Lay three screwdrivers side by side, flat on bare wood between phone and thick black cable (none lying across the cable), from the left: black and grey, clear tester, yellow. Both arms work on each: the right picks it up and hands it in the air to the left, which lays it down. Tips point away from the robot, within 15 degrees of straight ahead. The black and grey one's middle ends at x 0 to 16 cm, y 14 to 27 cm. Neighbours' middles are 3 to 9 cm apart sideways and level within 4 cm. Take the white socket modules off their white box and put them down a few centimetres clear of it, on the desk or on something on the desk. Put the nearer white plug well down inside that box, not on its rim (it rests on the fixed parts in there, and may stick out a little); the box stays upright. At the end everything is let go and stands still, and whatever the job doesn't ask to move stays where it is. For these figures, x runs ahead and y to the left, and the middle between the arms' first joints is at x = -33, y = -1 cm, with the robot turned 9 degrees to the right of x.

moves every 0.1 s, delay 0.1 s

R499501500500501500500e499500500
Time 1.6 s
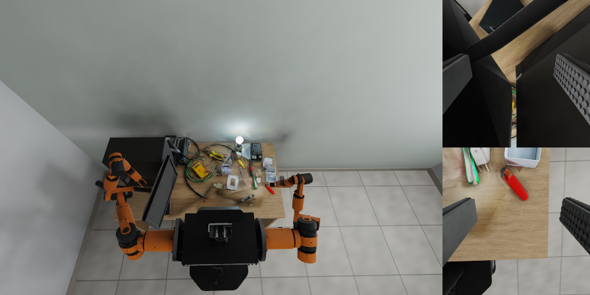C558 R606832375500597525600500499073e626813313 L389788362504600502424501564072e356771337

R495505499499504501500e495502499
R490511499498508502500e490504499
R484515499497511502500e485506498
R479519498496514502500e480507499
R475522498495516503500e476507498
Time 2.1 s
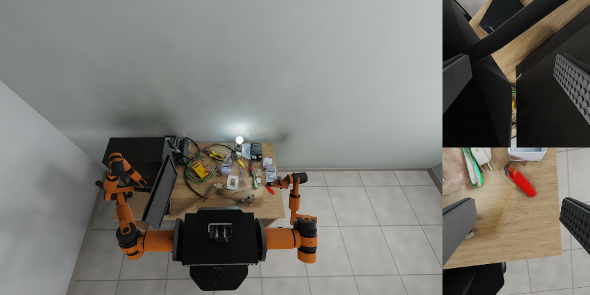C558 R601837375501598521599502485073e621815313 L389788362504600502424501564072e356771337

R471524496495517502500e473508497
R467525495496519501500e470508495
R465526494496520500500e468507494
R464525492496520499500e467506494
R463523491498520498500e467505493
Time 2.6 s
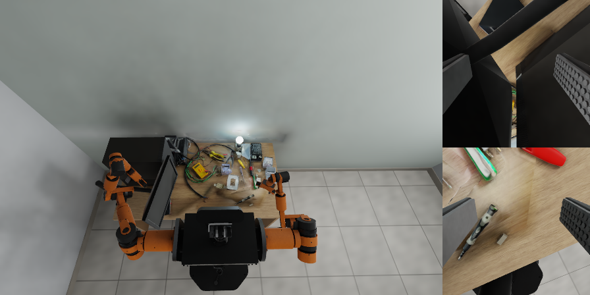C558 R584850373506599512587501451073e606818311 L389788362504600502424501564072e356771337

R463521491499520498500e466504492
R463519490499518497500e466503492
R464516490501517496500e467501492
R467513491502516496500e470501491
R470510491503515497500e472500492
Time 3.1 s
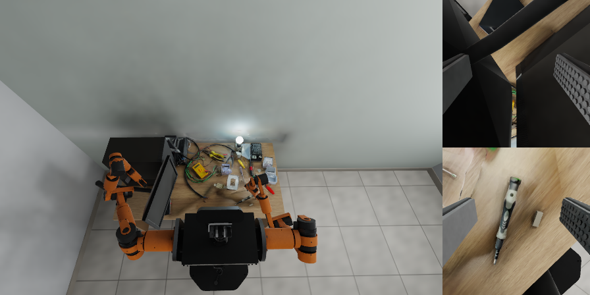C558 R563861367517598509561497421073e587820307 L389788362504600502424501564072e356771337

R473507492503513497500e476499492
R477505493503510497500e479498493
R481503495503508498500e483499493
R487503496503507499500e488499495
R493502497502504499500e494500496
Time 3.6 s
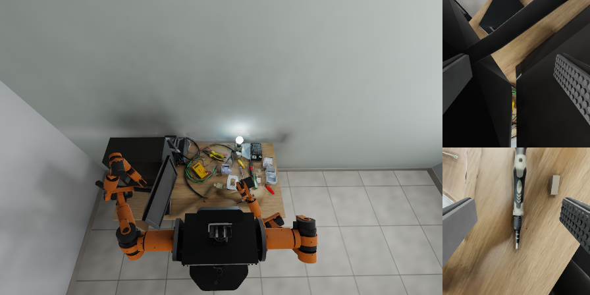C558 R552863365523597512545500411073e577819304 L389788362504600502424501564072e356771337

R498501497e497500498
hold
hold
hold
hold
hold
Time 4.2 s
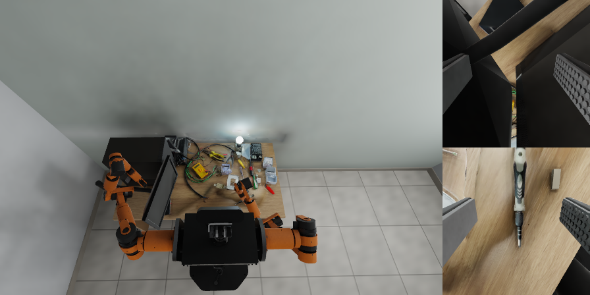C558 R551864364524596512545500410073e577819302 L389788362504600502424501564072e356771337

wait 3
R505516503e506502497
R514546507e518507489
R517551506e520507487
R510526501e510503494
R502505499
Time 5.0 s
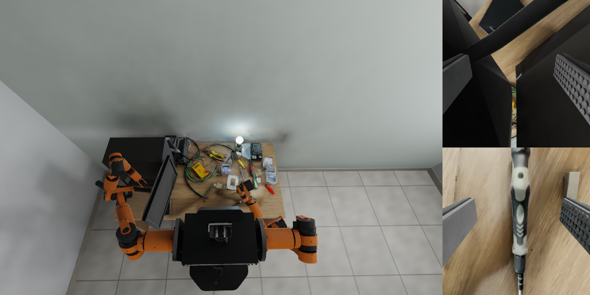C558 R556879366524596511544500410073e582821299 L389788362504600502424501564072e356771337

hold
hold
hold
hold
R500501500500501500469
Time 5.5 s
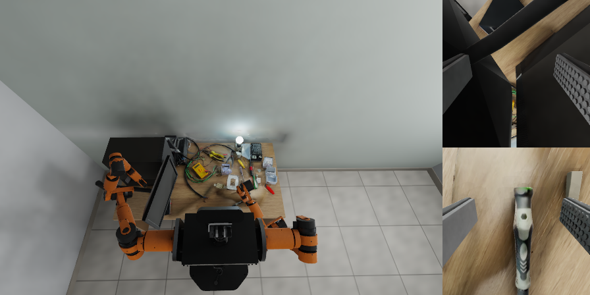C558 R556879366524596511544500410073e582821299 L389788362504600502424501564072e356771337

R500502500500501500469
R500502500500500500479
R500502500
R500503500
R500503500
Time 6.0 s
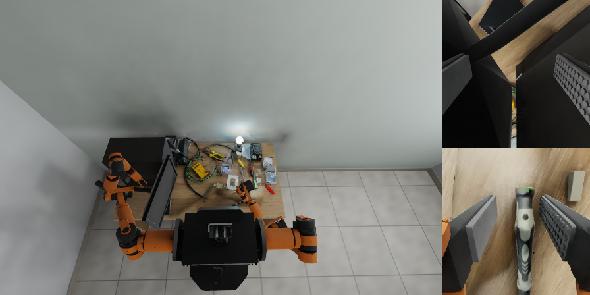C558 R556880366524596512544500410041e582821299 L389788362504600502424501564072e356771337

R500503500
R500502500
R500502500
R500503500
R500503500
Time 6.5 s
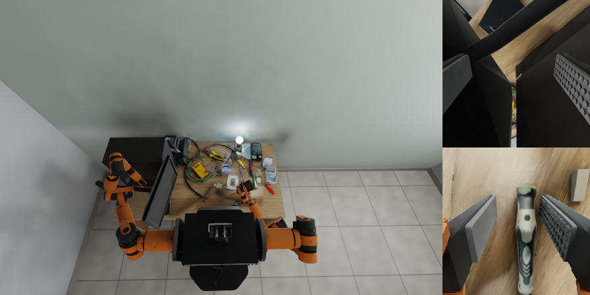C558 R556881366524596512544500410041e582821299 L389788362504600502424501564072e356771337

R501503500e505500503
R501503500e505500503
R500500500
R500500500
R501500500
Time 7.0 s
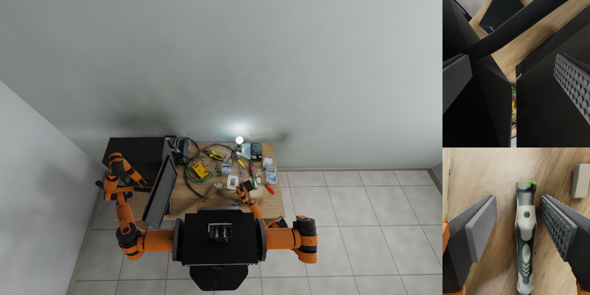C558 R555882366523597512544500410041e583821300 L389788362504600502424501564072e356771337

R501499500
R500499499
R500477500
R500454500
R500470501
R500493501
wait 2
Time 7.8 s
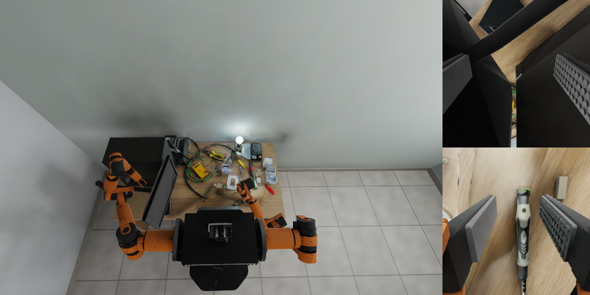C558 R555870366523597512544501410041e580820303 L389788362504600502424501564072e356771337

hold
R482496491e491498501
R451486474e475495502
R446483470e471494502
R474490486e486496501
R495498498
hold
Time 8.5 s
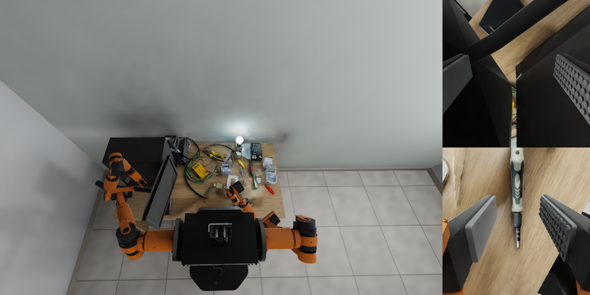C558 R539865356523597512544500410041e574819302 L389788362504600502424501564072e356771337

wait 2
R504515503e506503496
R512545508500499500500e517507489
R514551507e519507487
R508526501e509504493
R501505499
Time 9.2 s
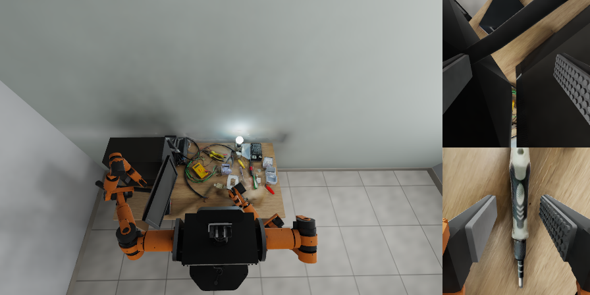C558 R544881359524596512544500410041e579821300 L389788362504600502424501564072e356771337

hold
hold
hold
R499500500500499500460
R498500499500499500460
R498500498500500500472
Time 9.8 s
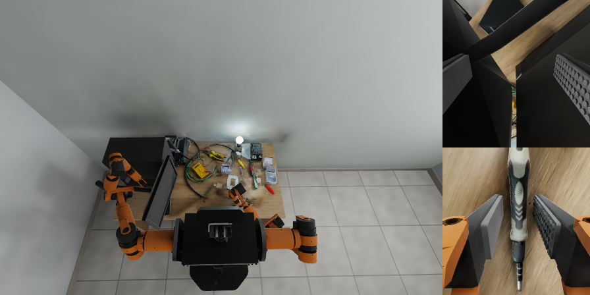C558 R544881359524596512545500410016e579821299 L389788362504600502424501564072e356771337

R498500499499500500485
R498500500499499501485
R498501499500499501485
R493478496
R488453495e490493519
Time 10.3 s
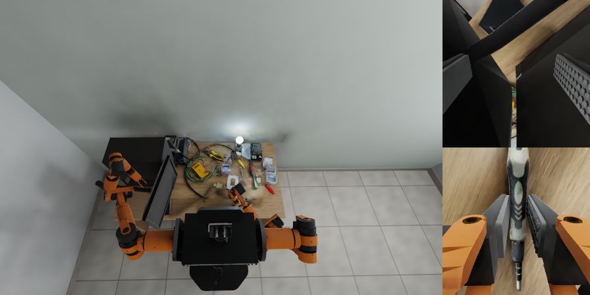C558 R542879357523597511545499411016e578820300 L389788362504600502424501564072e356771337

R489446496e489491525
R493447498
R496470500
R498493501
hold
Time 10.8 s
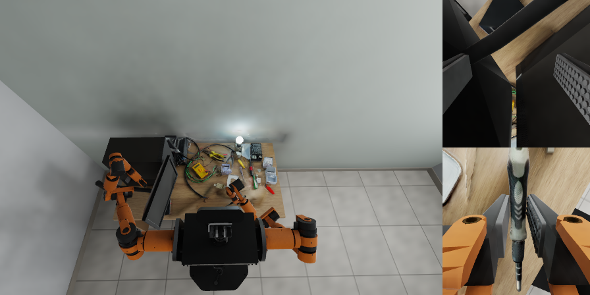C558 R538857356522597512545501411016e572817309 L389788362504600502424501564072e356771337

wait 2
Re500500500
R499500501500497500490e500499502
R496500503499493500490e500499504
R495499505498491500490e500498506
R493498506498488500490e500497508
R491498507498484501490e501497509
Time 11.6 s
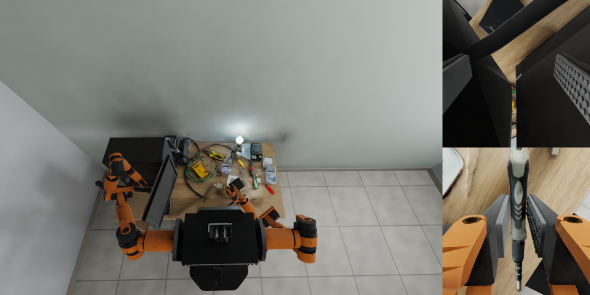C558 R536857358521597512557498418016e573816311 L389788362504600502424501564072e356771337

R489498507497482501490e502497510
R488498508496481501490e501496512
R488497509497478501490e502495513
R487497509497476501490e503495514
R487497509497475500490e502494515
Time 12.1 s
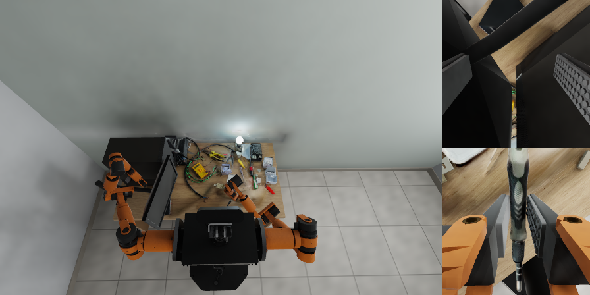C558 R530856362514598513584494447016e573814317 L389788362504600502424501564072e356771337

R486495510497474500490e502493516
R485495509496472501490e502492517
R485495509497471501490e503492517
R485494508497471501490e503492517
R486493508497470501490e502491517
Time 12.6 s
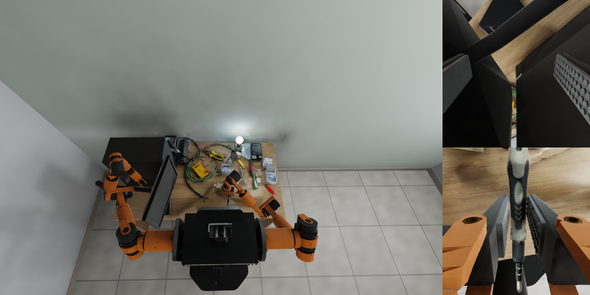C558 R521853366507599512600493499016e574810326 L389788362504600502424501564072e356771337

R486492508497470501490e502490518
R486492508498470501490e502489518
R486492507498470501490e503489517
R487492506498470501490e503488517
R487491506498470501490e503488517
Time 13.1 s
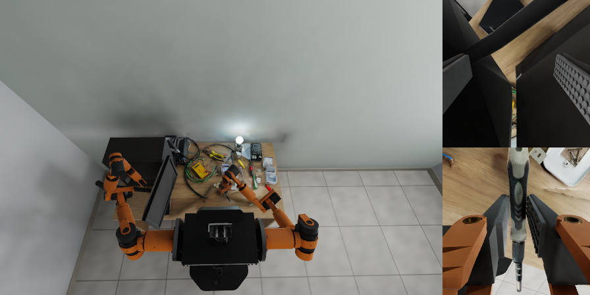C558 R514849370499600509583496555016e576804335 L389788362504600502424501564072e356771337

R488491505499471502490e503488516
R489490505499472502490e504489515
R490490505499473502490e502488515
R489490504500474502490e502488514
R490490503500475502490e502488513
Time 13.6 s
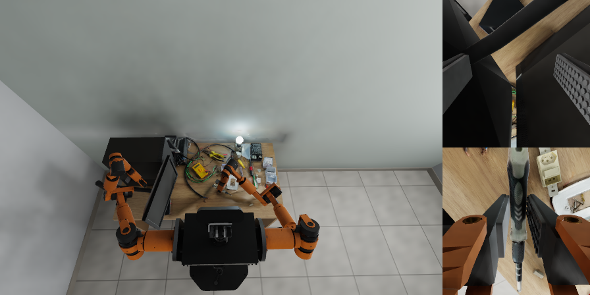C558 R508844372492600504543500590016e577798343 L389788362504600502424501564072e356771337

R492490503500476502490e502489513
R493491503500478502490e503489511
R493491502500480502490e502490511
R493492502500482502490e502491509
R494492502500484502490e502492508
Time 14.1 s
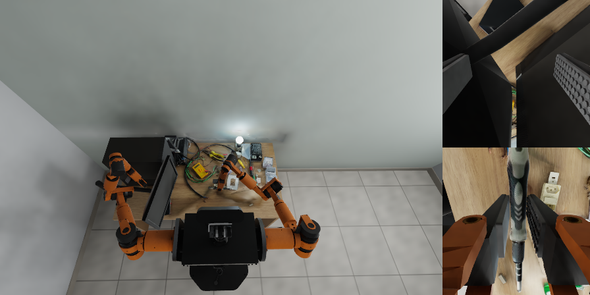C558 R504840373488599500506501600016e577793348 L389788362504600502424501564072e356771337

R496493501501486502490e503493507
R497494501501489502490e503494506
R497496501500491501490e501495505
R497497501500493501490e500496503
R499498500500496501490e501498502
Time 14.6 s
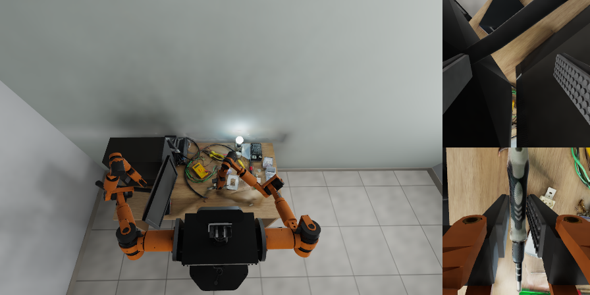C558 R502837374485599498485500599016e578789352 L389788362504600502424501564072e356771337

Re501499501
hold
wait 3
L494503492499500499500e493503492
L478508473498501497500e477508472
L463512452496501497500e461511450
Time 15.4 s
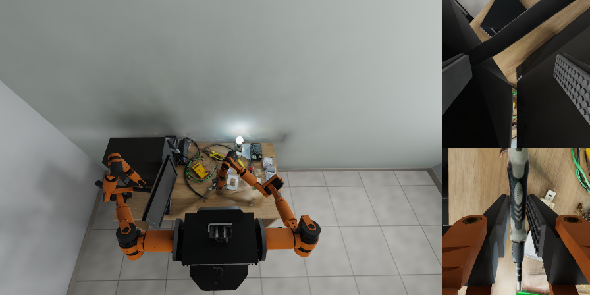C558 R502837373485599497482500598016e578789352 L385789357506600501424504565072e352772331

L458511440496501498500e456507437
L463505444497501499500e462501440
L475502461e475498458
L490500485e491498483
L499500497
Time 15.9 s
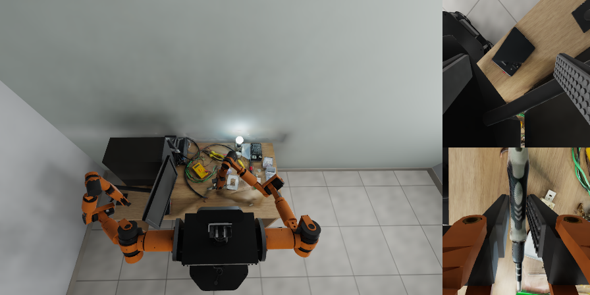C558 R502837373485599497482500598016e578789352 L370792335508600496425508565072e337774309

hold
hold
hold
L501502500499499500500e500501499
L503507500498495499500e499503495
L506514500497490499500e498505488
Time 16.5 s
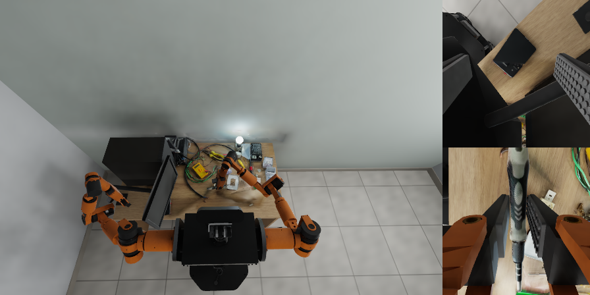C558 R502837373485599497482500598016e578789352 L371793334509600495423510563072e336774306

L507521500496485499500e496506481
L508528500495480499500e495507475
L507536499495476500500e494507470
L504543499495473502500e494505465
L500549497495472504500e493502462
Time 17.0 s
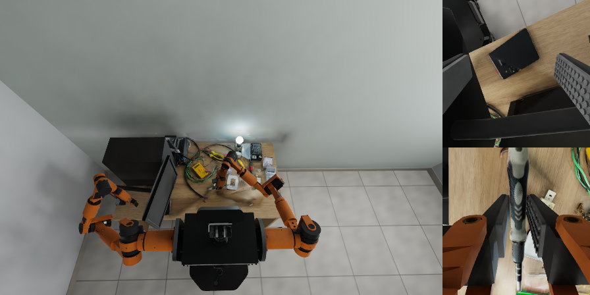C558 R502837373485599497482500598016e578789352 L375807335512599492406514532072e335777295

L496554494496472506500e493499460
L491558490497472507500e492495458
L486561484497473509500e492491457
L482561478499475510500e492486458
L480560472500479510500e492482458
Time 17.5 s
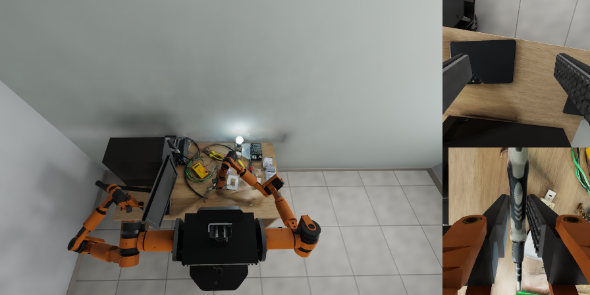C558 R502837373485599497482500598016e578789352 L370841329503600492404501473072e331773271

L481558464500483510500e493478462
L483552460502486509500e493474466
L488547453502489506500e493471469
L494541448501493504500e494470475
L503535441500496501500e495470480
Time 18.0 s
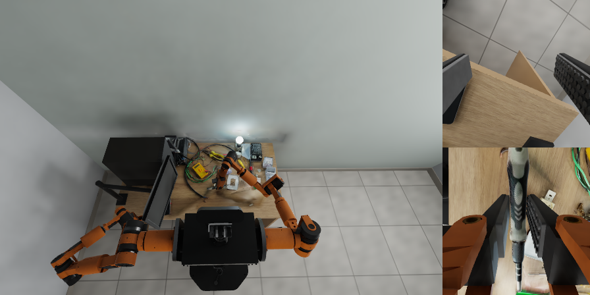C558 R502837373485599497482500598016e578789352 L363866310492599493414490449072e328762255

L511527440499497498500e495470485
L516520437498498496500e495471490
L521514435497500494500e496473492
L524507438496500493500e497476495
L526502442495499492500e497479498
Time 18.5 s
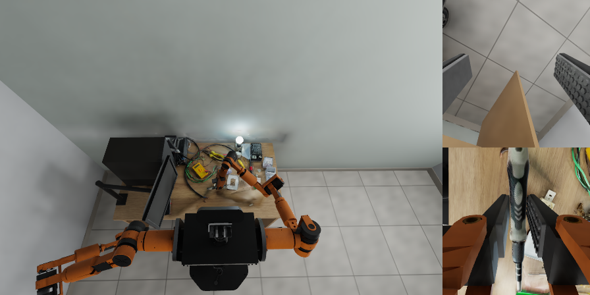C558 R502837373485599497482500598016e578789352 L372878278499600491417494445072e326747248

L524498448496499492500e497482500
L520495457496500494500e498485500
L516494467496501495500e499491500
L509497482498500497500e499494501
L503499493e500498501
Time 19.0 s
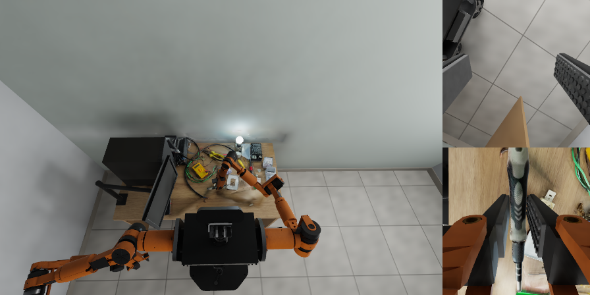C558 R502837373485599497482500598016e578789352 L384876255511598484417501444072e325739247

hold
hold
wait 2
L505502503501498500500e501504498
L518507512504496498500e505516490
L536513526508493497500e511531482
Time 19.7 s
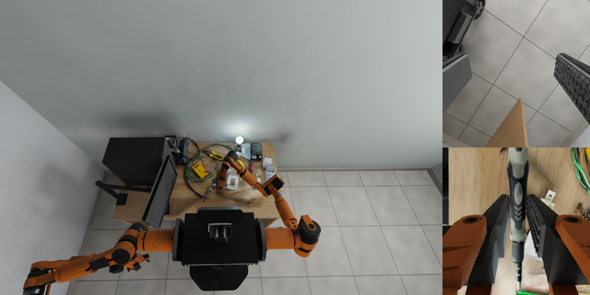C558 R502837373485599497482500598016e578789352 L387877257513598487419503442072e327744246

L555516540512488495500e519549477
L572515558516487492500e527561478
L588508574519485490500e536573484
L601494588521483486500e545581493
L607476599523484484500e553581506
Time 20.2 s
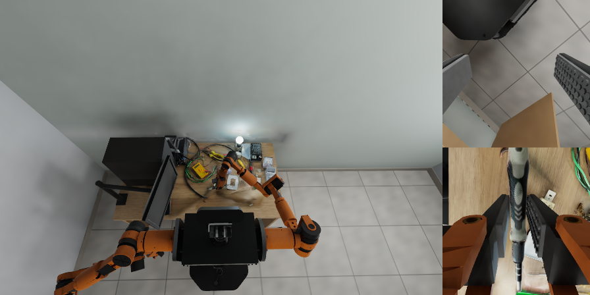C558 R502837373485599497482500598016e578789352 L427882291527594522440534427072e343774240

L608456602524484482500e559579518
L606437598524485479500e562570528
L597423589522487479500e564560535
L581417574520489480500e559547538
L566420556517491481500e551534535
